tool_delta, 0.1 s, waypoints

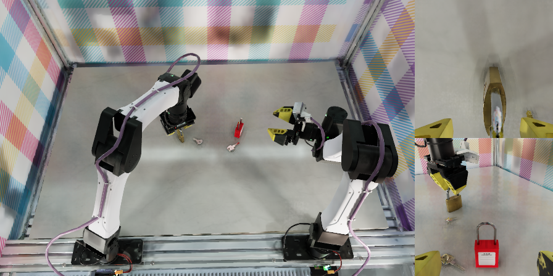R 217 819 548, -93 6 35, 35 1 94, 64. L -100 882 564, -8 99 8, 88 3 47, 43. Camera 948, 0 86 51, 100 0 0

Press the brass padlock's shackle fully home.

R500500500500500499501 L502504475498501498501
